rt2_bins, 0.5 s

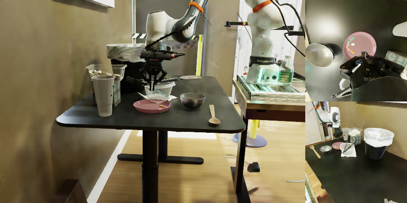R 542 301 105, 6 1 -100, 99 14 6, 10. Camera 328 1552 388, 16 -95 -27, -99 -17 0

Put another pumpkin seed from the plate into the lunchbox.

0 158 125 204 126 122 172 255
